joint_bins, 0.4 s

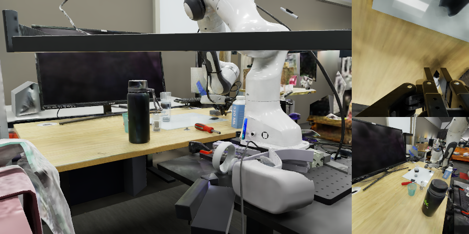R joints 7 45 -41 -125 -36 184 84, 517 -360 24, 17 -51 -84, 93 36 -3, 14. Camera -585 776 286, 80 -58 -18, -59 -81 0

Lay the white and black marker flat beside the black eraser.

126 127 130 128 129 127 125 1
